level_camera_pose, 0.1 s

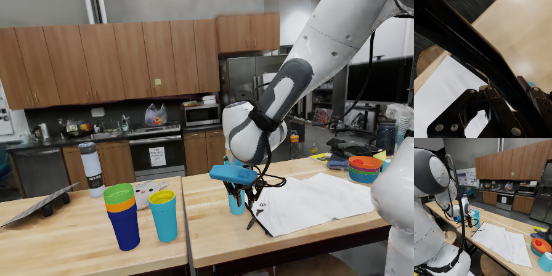R 91 400 636, 5 100 8, -84 0 54, 37. Camera 491, -2 24 97, 100 9 0
R523600409505600508416500554037

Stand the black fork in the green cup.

R524601408505600508416500554036
